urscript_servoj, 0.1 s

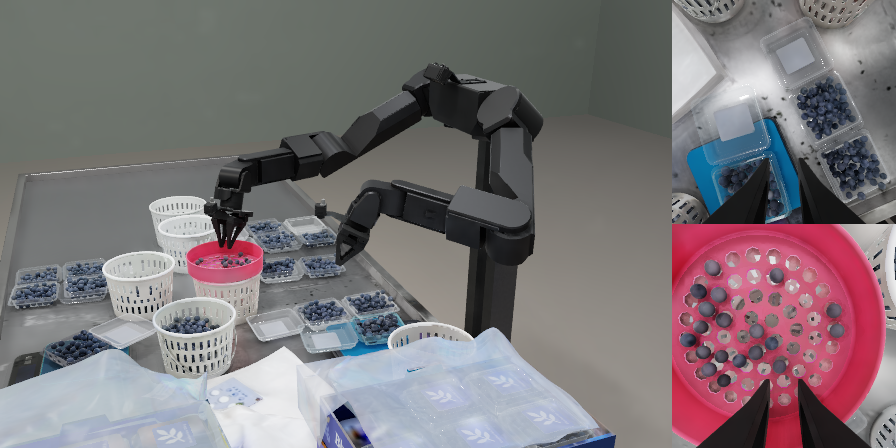R joints -65 -2 31 -28 -27 29 70, 659 -39 173, 23 22 -95, 70 -71 1, 21. L joints 43 -49 -53 110 59 24 -74, 447 225 204, 38 -17 -91, -42 -91 0, 22. Camera 997 1681 858, -33 -88 -34, -94 35 0
servoj([-1.1373, -0.0371, 0.5484, -0.4835, -0.4654, 0.5054, 1.2284]) # right
rq_move(202) # right
servoj([0.7497, -0.8622, -0.9237, 1.9177, 1.0293, 0.4224, -1.2866]) # left
rq_move(200) # left

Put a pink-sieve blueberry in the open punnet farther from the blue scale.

servoj([-1.1336, -0.0420, 0.5475, -0.4679, -0.4606, 0.5130, 1.2040]) # right
rq_move(198) # right
servoj([0.7479, -0.8606, -0.9259, 1.9221, 1.0209, 0.4258, -1.2866]) # left
rq_move(199) # left
